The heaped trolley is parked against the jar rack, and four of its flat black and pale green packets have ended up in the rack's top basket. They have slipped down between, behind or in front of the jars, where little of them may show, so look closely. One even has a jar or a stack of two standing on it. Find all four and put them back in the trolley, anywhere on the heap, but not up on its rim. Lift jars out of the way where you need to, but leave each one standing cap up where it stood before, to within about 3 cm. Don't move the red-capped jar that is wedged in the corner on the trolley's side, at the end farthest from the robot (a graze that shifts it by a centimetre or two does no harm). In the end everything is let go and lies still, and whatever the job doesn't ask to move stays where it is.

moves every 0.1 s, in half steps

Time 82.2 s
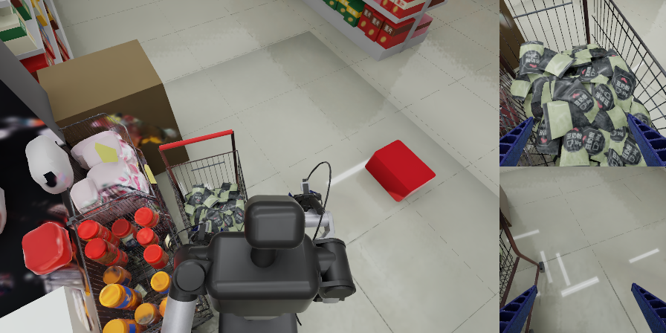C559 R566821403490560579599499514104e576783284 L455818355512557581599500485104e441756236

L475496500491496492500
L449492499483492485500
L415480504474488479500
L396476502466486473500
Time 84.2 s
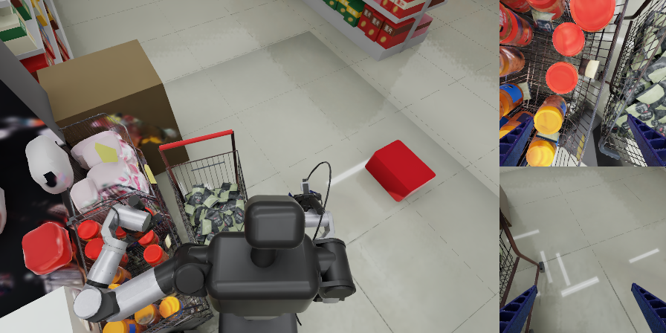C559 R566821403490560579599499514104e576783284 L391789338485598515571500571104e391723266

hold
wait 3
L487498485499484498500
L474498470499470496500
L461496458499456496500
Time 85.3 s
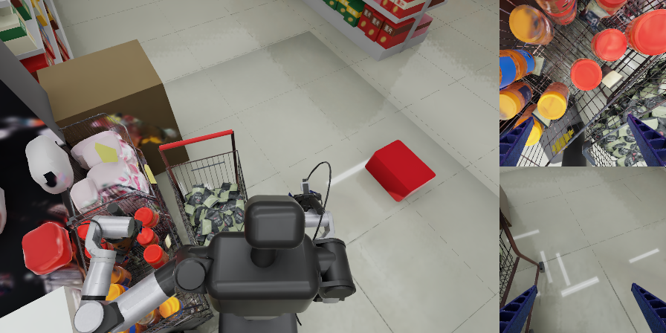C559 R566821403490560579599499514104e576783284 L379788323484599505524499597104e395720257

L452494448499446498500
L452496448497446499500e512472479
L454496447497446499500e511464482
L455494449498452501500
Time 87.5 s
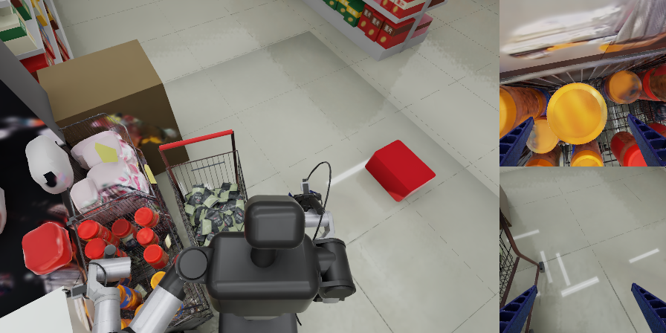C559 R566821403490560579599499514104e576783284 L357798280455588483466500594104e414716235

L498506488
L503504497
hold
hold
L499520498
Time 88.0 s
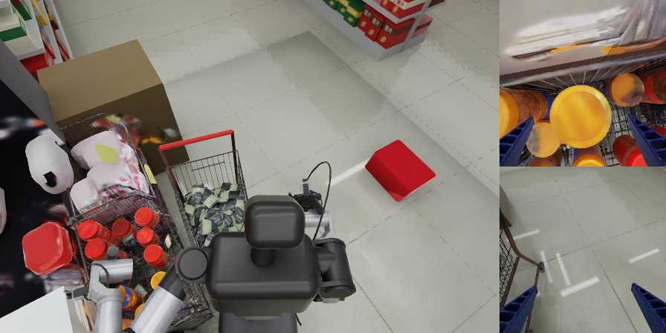C559 R566821403490560579599499514104e576783284 L356799278453586483466500594104e415717234

L499540498
L503550501
L503552501
L501542502
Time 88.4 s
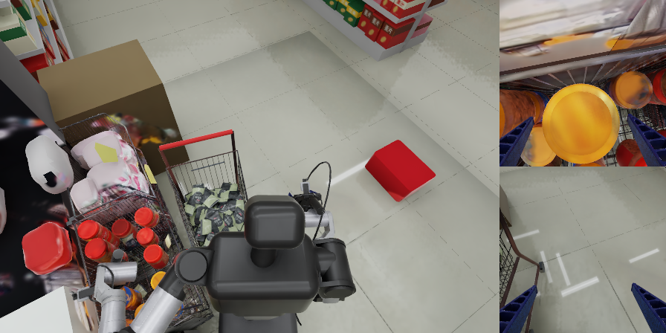C559 R566821403490560579599499514104e576783284 L357808278452586482466500594104e414721235

L501530502
L501514502502500499471
L501504502502500499471
L500500500500500500482
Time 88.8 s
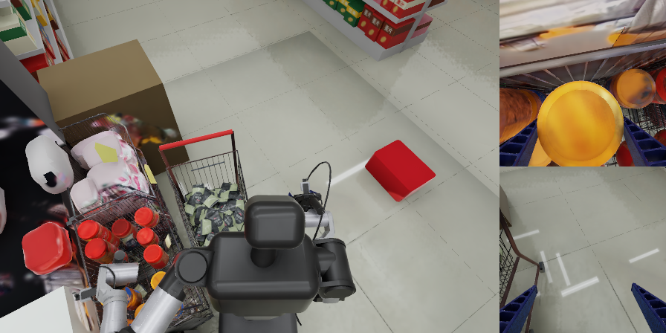C559 R566821403490560579599499514104e576783284 L357811278453587483466499594085e414723235

L497500499500500500490
L497500499500500500490
L500500500498500501490
hold
hold
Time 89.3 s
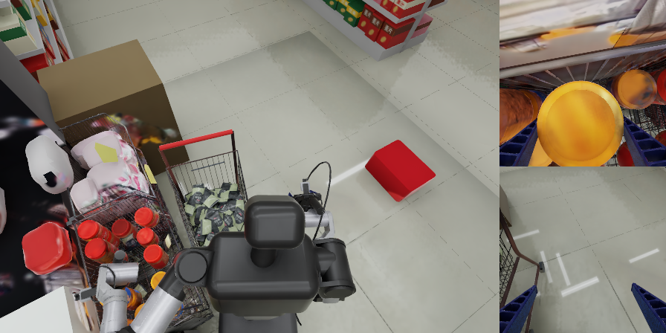C559 R566821403490560579599499514104e576783284 L357811278453586482465500594085e414723236

hold
hold
L499478503
L499456504
L495464525
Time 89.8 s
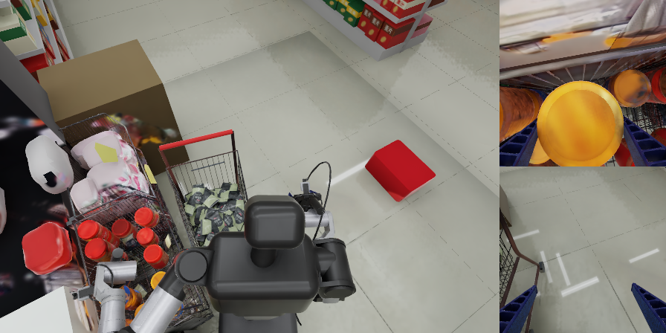C559 R566821403490560579599499514104e576783284 L357806279453586482465500594085e412721237

L495486545
L496502587
L496510613
L493504630
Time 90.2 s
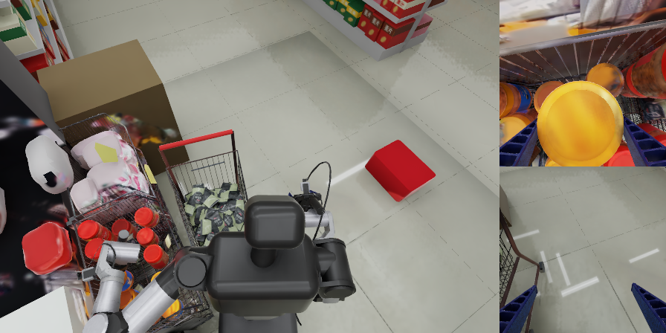C559 R566821403490560579599499514104e576783284 L356806295453586482465500594085e402724246

L493494630
L493492618
L493494603
L495522571
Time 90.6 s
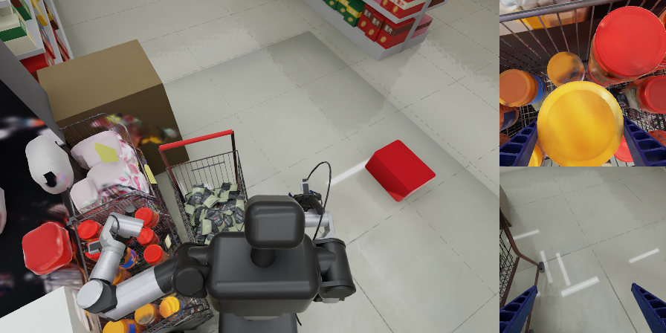C559 R566821403490560579599499514104e576783284 L355806321453586483466500594085e390727269

L496546547
L499578517
L498596507
L501604496
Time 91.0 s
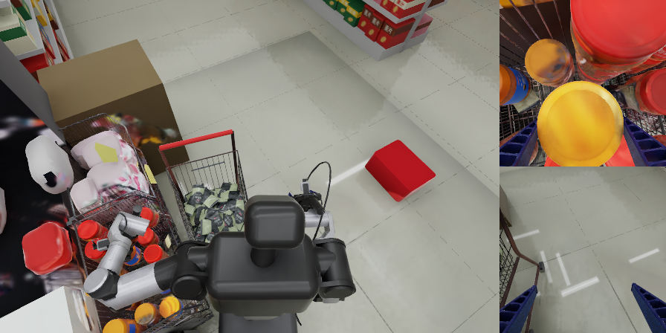C559 R566821403490560579599499514104e576783284 L354822325452586483466500594085e390734277

L501598497
L499578498
L501562497
L498542501
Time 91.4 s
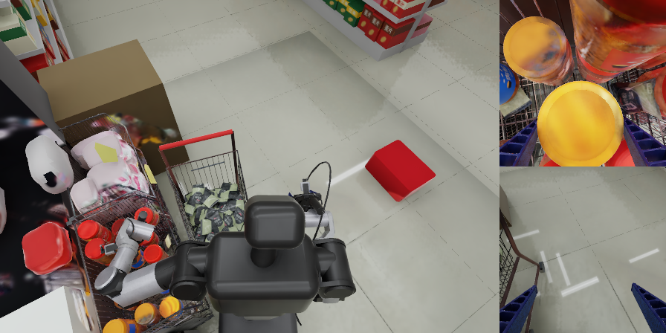C559 R566821403490560579599499514104e576783284 L355838325453586483465500594085e392744279

L500528500
L498512501
L499504498
hold
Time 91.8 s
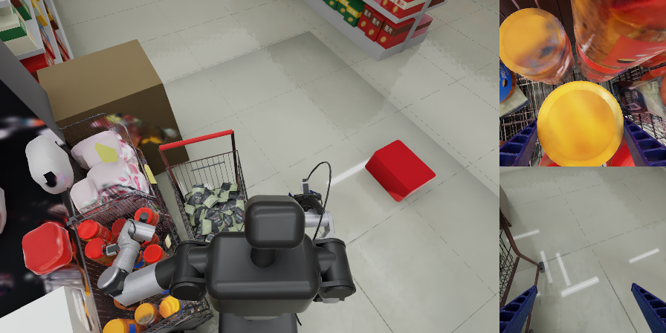C559 R566821403490560579599499514104e576783284 L355840325453586482465500594085e393746280

hold
L497502499
L497504499
L500506500
L501508502
L498508501
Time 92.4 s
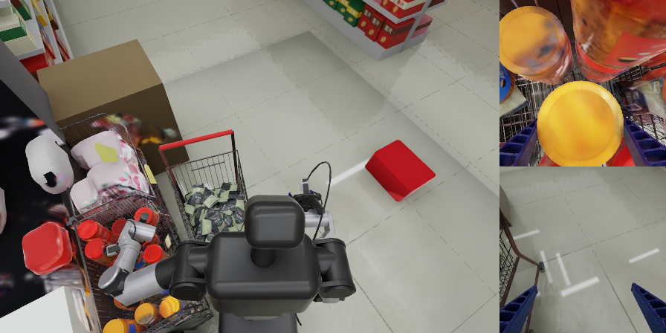C559 R566821403490560579599499514104e576783284 L355842325453586482465500594085e394747280

L498506501
L500506500
L500508500
L500508500
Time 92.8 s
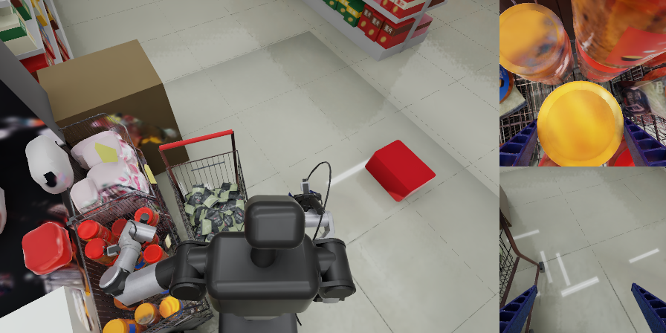C559 R566821403490560579599499514104e576783284 L355843325453586482465500594085e394748281

L498506501
L500500500
L500500500
hold
hold
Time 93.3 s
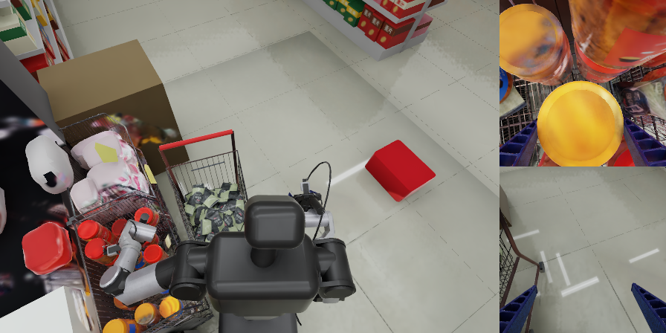C559 R566821403490560579599499514104e576783284 L354843325452586482466500594085e394748281

L500500500500500500519
L500500500500500500519
L500500500500500500514
hold
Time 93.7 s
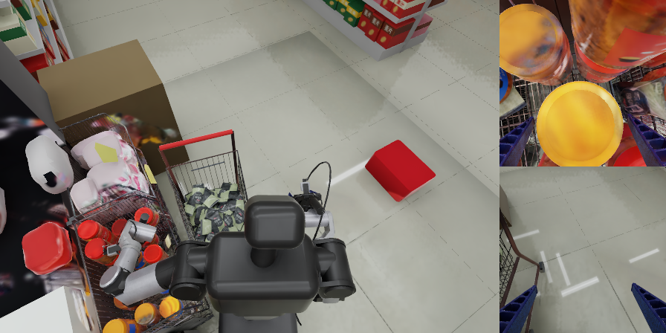C559 R566821403490560579599499514104e576783284 L354843325452586482466500594102e394747281

hold
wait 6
L500476500
L500450500
L499444492
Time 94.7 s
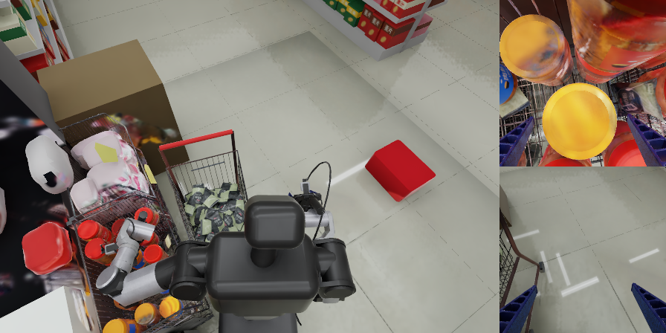C559 R566821403490560579599499514104e576783284 L354837325453586483466500594103e393744279

L502450480
L502472447497500505500
L502490420497500509500
L508502386495500510500
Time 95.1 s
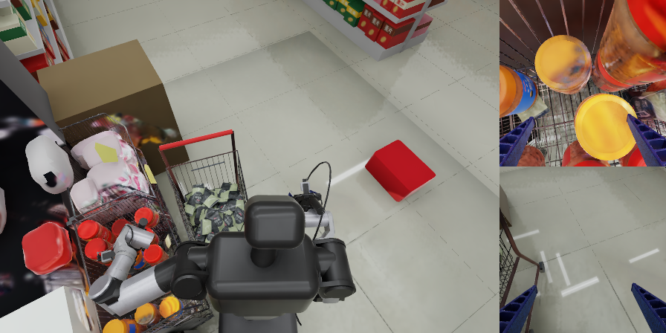C559 R566821403490560579599499514104e576783284 L354832313448584482466500594103e393737270

L508502374495500510500
L510504371495498510500
L508502380495498510500
L509502401496500508500
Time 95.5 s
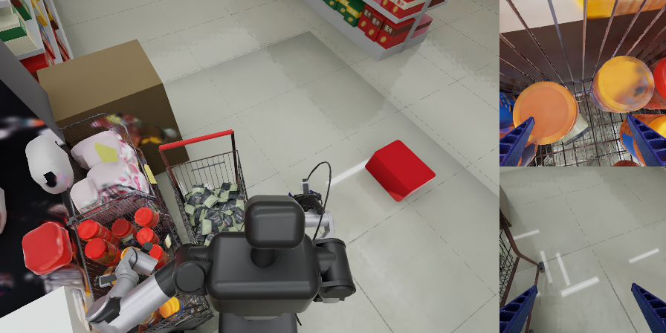C559 R566821403490560579599499514104e576783284 L356832289442579479466500594103e398732254

L506500418496500508500e537492444
L505500444e530498461
L504500461
L499498484
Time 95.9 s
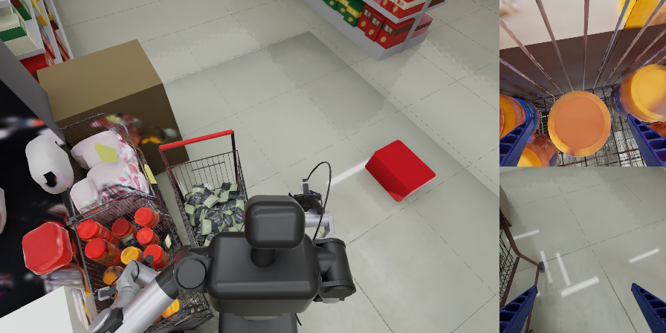C559 R566821403490560579599499514104e576783284 L356832278440577478465500594103e403731247

L499500492
hold
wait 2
L502518499
L506538500
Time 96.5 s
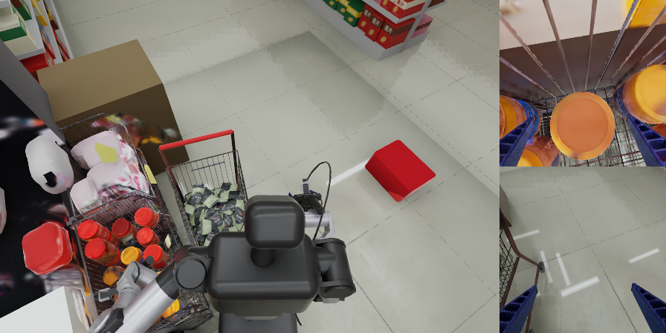C559 R566821403490560579599499514104e576783284 L357835278440577478466500594103e404732247

L509550501
L504552501
L501540502
L501528502
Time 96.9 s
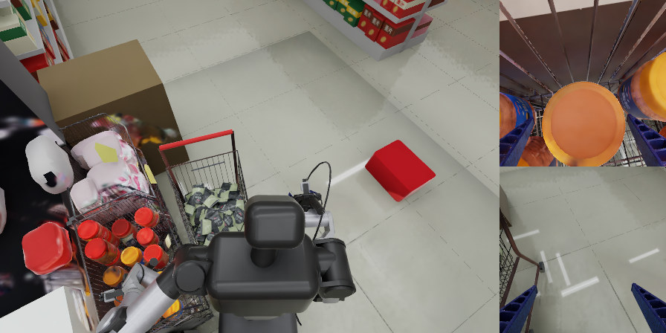C559 R566821403490560579599499514104e576783284 L357843278440577478466500594103e405739248

L501514502501500502471
L500506500501500502471e508512498
L500502500500500500483
L500500500500498500491
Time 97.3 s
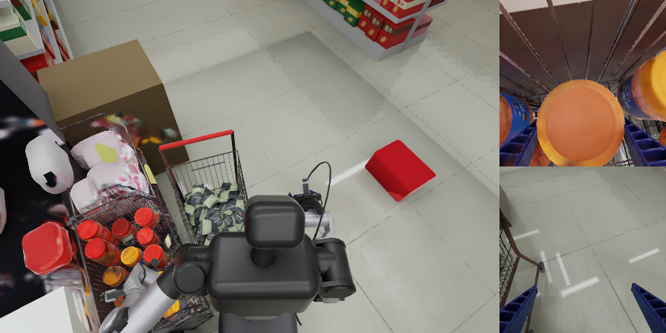C559 R566821403490560579599499514104e576783284 L357845278440577478466500594084e406741248

L500500500500498500491
L500500500500500500491
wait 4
L500474500
L500450500
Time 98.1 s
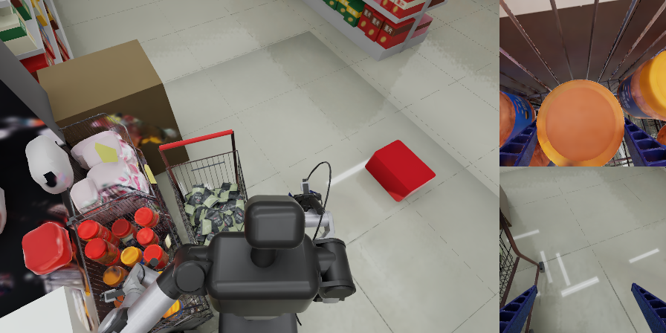C559 R566821403490560579599499514104e576783284 L358842278440577478465500594084e406738247

L498418501
L500398500
L496392501
L498394501e509430476
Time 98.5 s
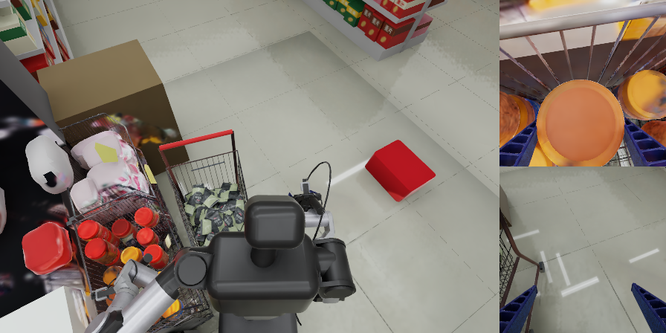C559 R566821403490560579599499514104e576783284 L358822278440577478465500594084e404724244

L506414511e512456484
L513434521
L530472547
L544498566
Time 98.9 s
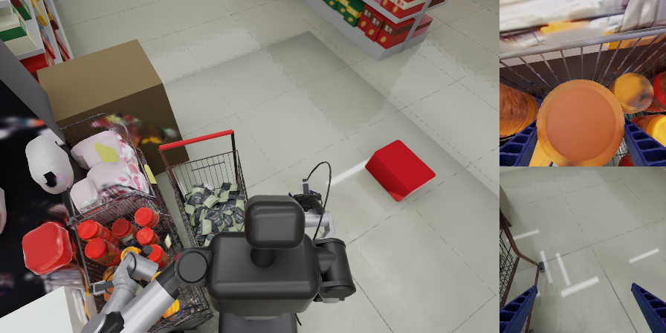C559 R566821403490560579599499514104e576783284 L362812283440576477464500593084e403721246

L560514596
L564516610
L559506622
L550494625
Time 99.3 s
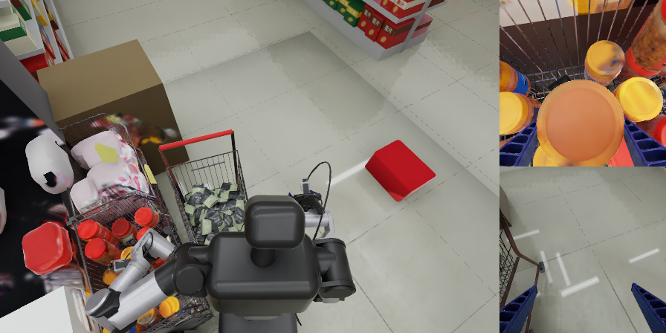C559 R566821403490560579599499514104e576783284 L374814304440577477465501594084e394733264

L533484618
L524480608e459478637
L514482584e469462615
L508484567
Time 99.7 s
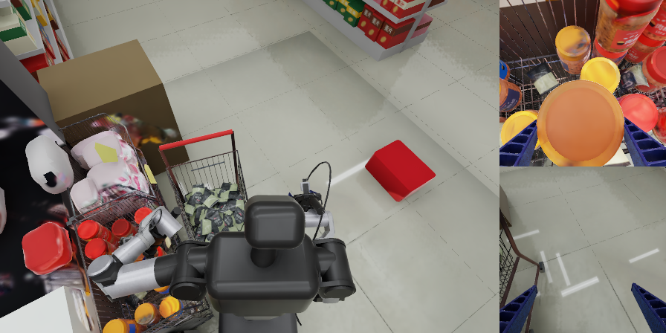C559 R566821403490560579599499514104e576783284 L379811324440577478465500594084e388734286

L507510536
L502528518e500502532
L501532502e498492526
L496520501
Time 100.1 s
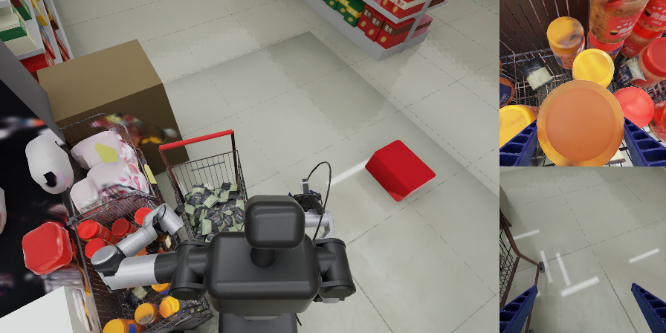C559 R566821403490560579599499514104e576783284 L380816327440577478466500594084e388734293

L498510501498500501520
L499502503500500500520e499496509
L499498503501500502514e498492507
hold
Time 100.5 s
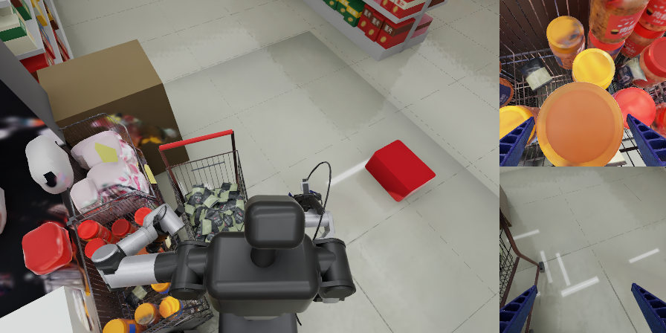C559 R566821403490560579599499514104e576783284 L380817327440577478465500594102e388733294

hold
hold
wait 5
L500472500
L500444500
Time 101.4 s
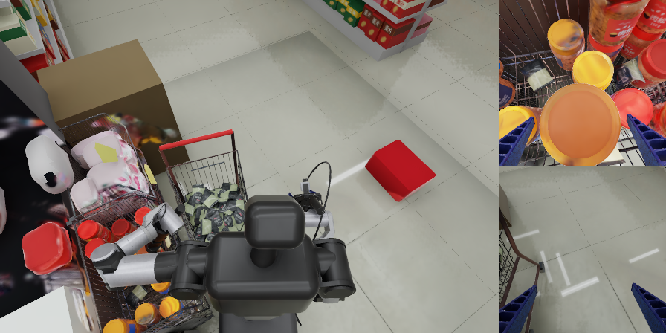C559 R566821403490560579599499514104e576783284 L380814327440576478465500594102e387732294

L489428493499490492492
L481420485496482482492e494338514
L470452478499478484489e504348507
L464488467502478485493
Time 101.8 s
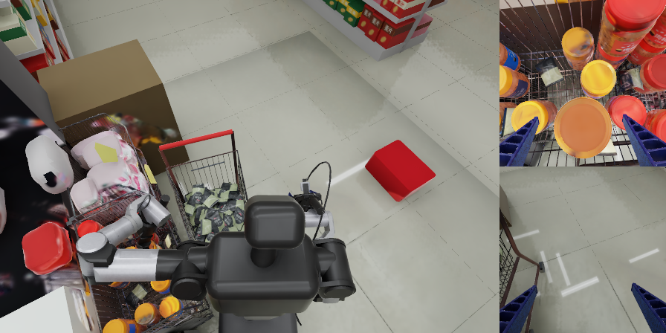C559 R566821403490560579599499514104e576783284 L376801324452583471455505589091e386708293

L461536435505474482500
L453562425511470482500
L455582411510470480500
L453586412512470479500
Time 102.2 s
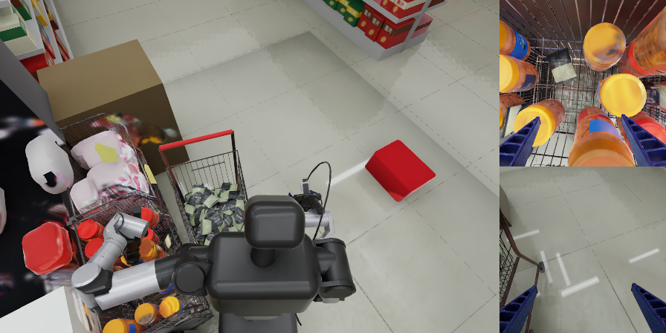C559 R566821403490560579599499514104e576783284 L368815310471591470440507579090e388717274

L468592412513474481500
L482594416514478485500e533554425
L499582431512488492500e533548437
L509570449511492494500
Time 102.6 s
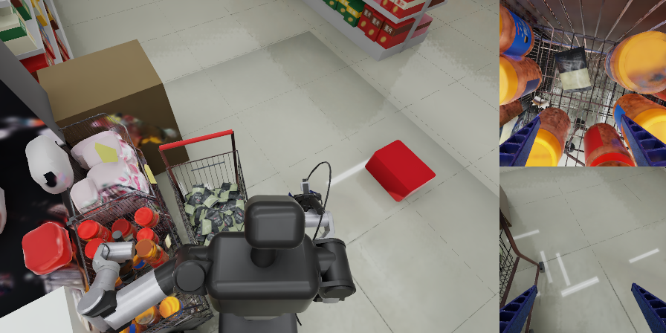C559 R566821403490560579599499514104e576783284 L365833295483596477431505572090e394726260

L511548467509498495500
L508532472
L504514486
L502506493
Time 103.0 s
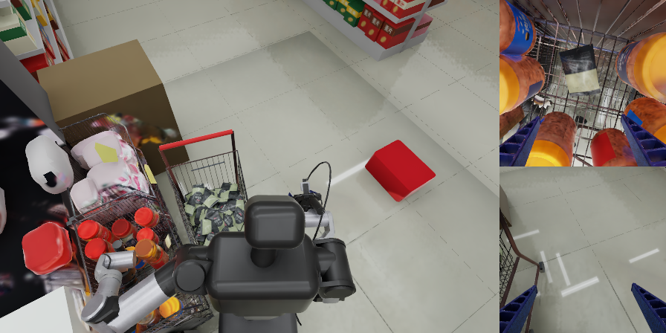C559 R566821403490560579599499514104e576783284 L367838291484597479431504572090e396729257

hold
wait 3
L497520499
L497540499
L499566498
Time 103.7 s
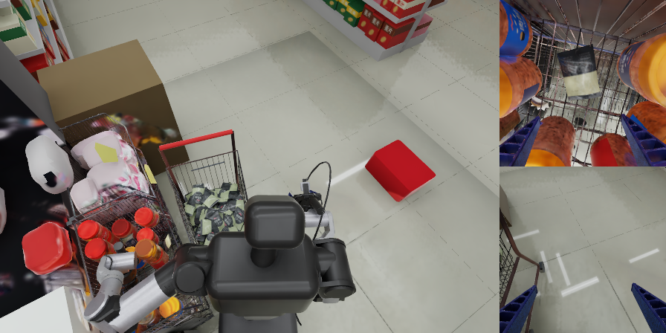C559 R566821403490560579599499514104e576783284 L366844291484596479431504572090e397733258

L499584496
L498588494
L496586495
L497572497
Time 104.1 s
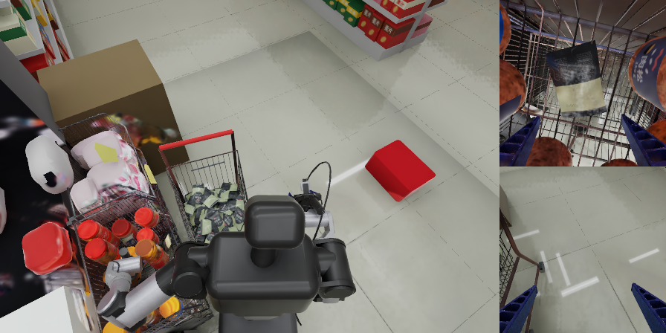C559 R566821403490560579599499514104e576783284 L366862290484597479431504572090e399746263

L499560498
L497540499
L499526498
L497512499
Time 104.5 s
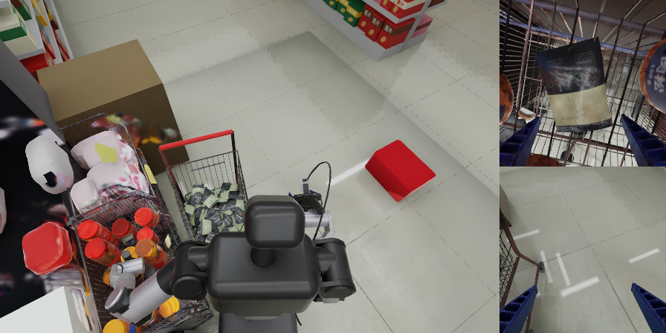C559 R566821403490560579599499514104e576783284 L366869289484597479431504572090e401752266

L500504500
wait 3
L500502500
L500506500
L500506500
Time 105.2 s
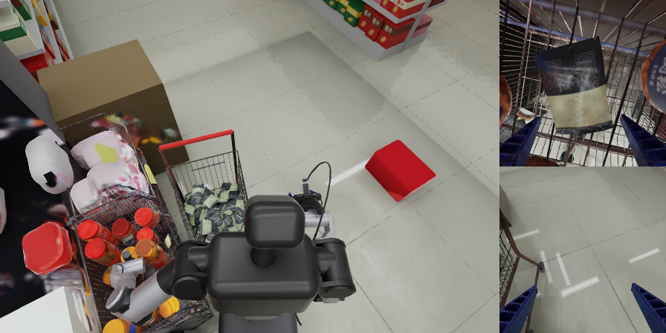C559 R566821403490560579599499514104e576783284 L366870289484597479431504572090e401753266

L500506500
L500506500
L500506500
L498506501
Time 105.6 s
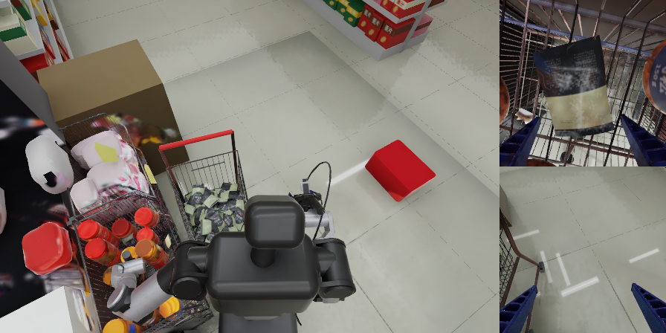C559 R566821403490560579599499514104e576783284 L366871289484597479431504572089e402754267

L500506500
L499508498
L500500500
L500500500
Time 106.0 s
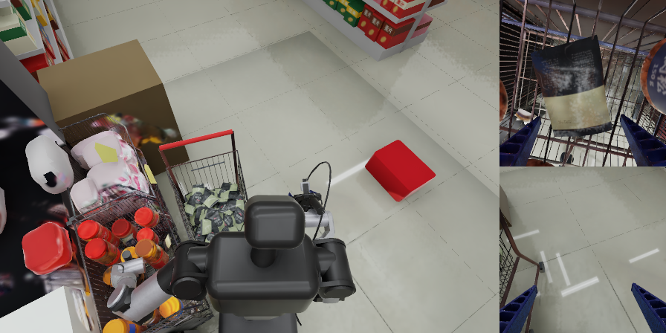C559 R566821403490560579599499514104e576783284 L365871290484596479431504572088e402754267

hold
hold
L501500502500500500460
L501500502500500500460
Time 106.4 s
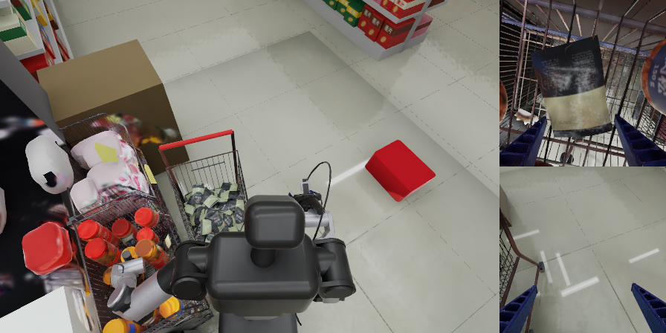C559 R566821403490560579599499514104e576783284 L365871290484596479431504572067e402754267

L500500500500500500460
L500500500500500500475
L500500500500500500476
L500500500500500500476
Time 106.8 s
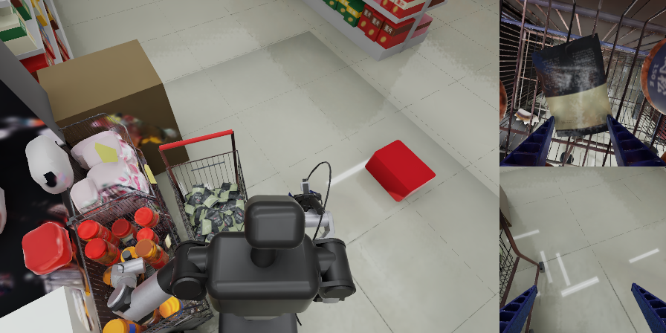C559 R566821403490560579599499514104e576783284 L365871290484596479431504572059e401753267

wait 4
L500472500
L500446500
L497422497
L501410496
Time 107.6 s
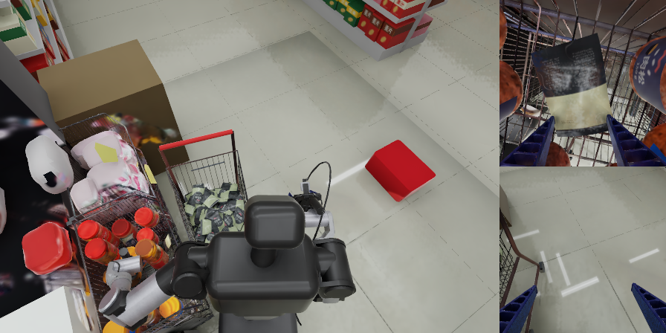C559 R566821403490560579599499514104e576783284 L365859290484597479431504572059e399745263

L499404498
L502404499
L511402507497504499490
L519402515497508497490
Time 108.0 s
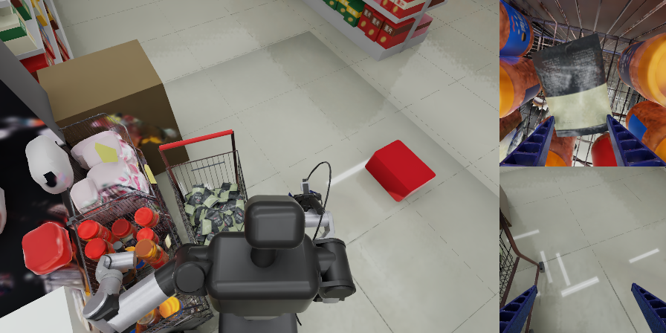C559 R566821403490560579599499514104e576783284 L367839291485596478432506573059e395729258

L536396533496516493490e492440494
L549390541491520490490e490446507
L554390552492522488490
L554390552492522488490
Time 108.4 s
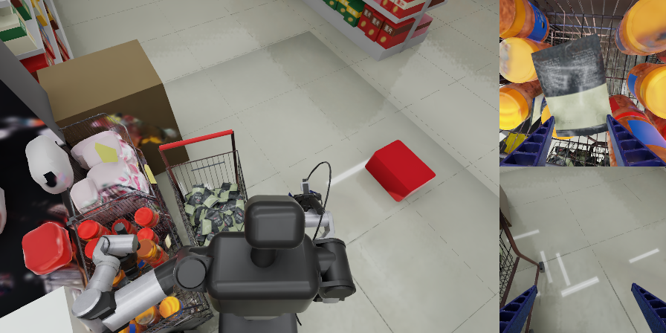C559 R566821403490560579599499514104e576783284 L378817300490596474443516580059e393718260

L561398552494528489490
L568406556496532489490
L586428559502538487490
L598446565508546487490
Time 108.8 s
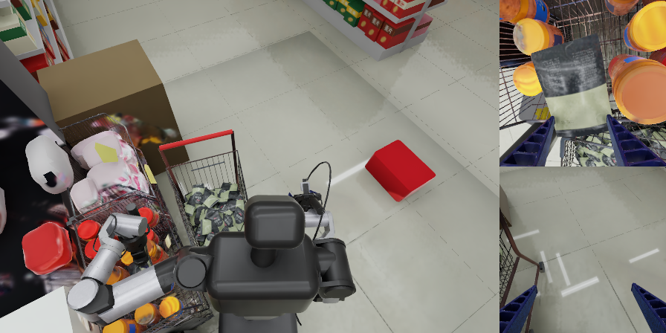C559 R566821403490560579599499514104e576783284 L394799312493597475466521592059e390712267

L607472561512550486490
L607492559517550486490
L605510555519550486490
L601520554519550486490
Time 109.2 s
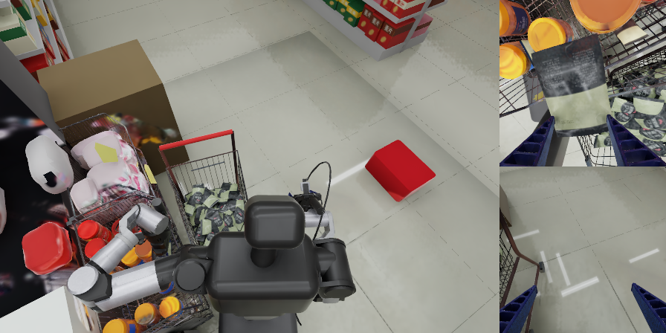C559 R566821403490560579599499514104e576783284 L416799324496599489502511599059e388710278

L591532557517550488490
L584538561518550492490
L574548567517552495490
L566556569515552495490
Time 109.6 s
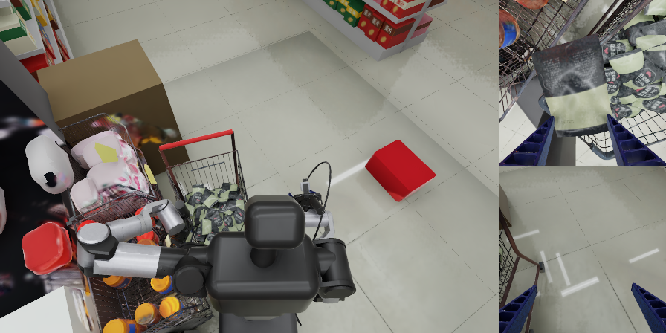C559 R566821403490560579599499514104e576783284 L434807339502600504538495592059e391697304

L547568577517550501490
L545580576515552502490
L546584578515550502490
L540584588518548503490
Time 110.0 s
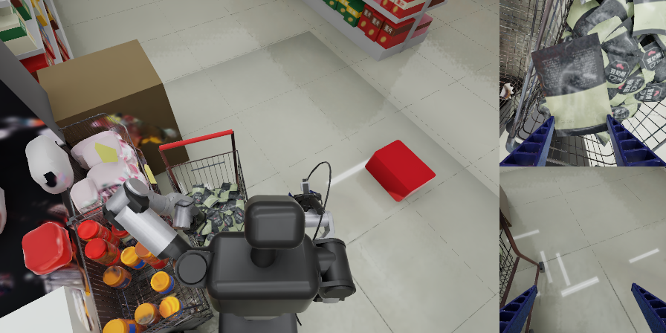C559 R566821403490560579599499514104e576783284 L443823357504599517570485570058e407695336

L536582581515544502490
L530580574515538502490
L518576551511526501490
L511574528504514501490
